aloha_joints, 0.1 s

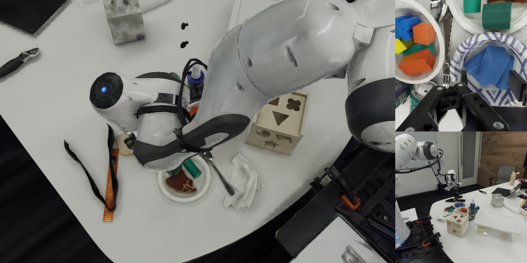R joints 36 57 -3 -85 -17 134 49, 588 332 108, 4 -26 -96, 7 96 -26, 55. Camera 219 508 918, 34 -30 -89, -65 -76 0
[0.623, 0.994, -0.053, -1.479, -0.288, 2.341, 0.853, 0.63]

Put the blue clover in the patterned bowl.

[0.558, 0.895, -0.001, -1.588, -0.322, 2.315, 0.611, 0.63]
